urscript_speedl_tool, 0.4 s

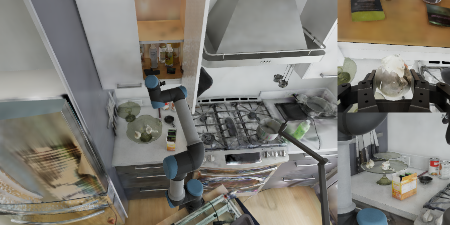R -85 945 1130, 5 69 72, 99 -12 5, 44. Camera 1503, 0 74 68, 100 0 0

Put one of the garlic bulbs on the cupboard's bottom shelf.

speedl(in_tool([0.144, 0.003, 0.140, -0.30, 0.33, 0.40]), a=5)
rq_move(241)
